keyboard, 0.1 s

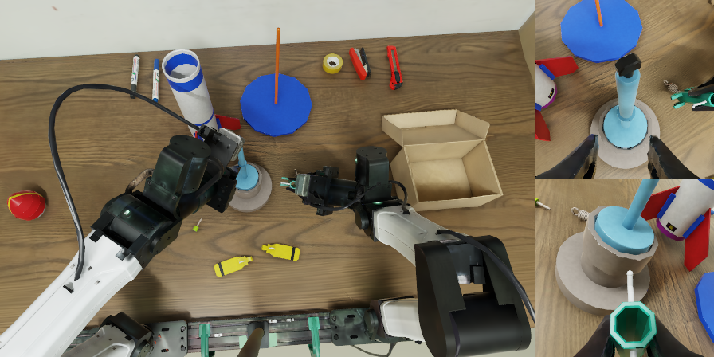R 53 735 253, -86 41 30, 13 -39 91, 17. L -77 611 244, 38 70 61, 85 0 -52, 27. Camera 835, 0 94 34, 100 0 0

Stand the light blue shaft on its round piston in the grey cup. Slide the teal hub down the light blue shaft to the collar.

R> d6 r7 w7 x17 L> a1 f2 s4 i2 j1
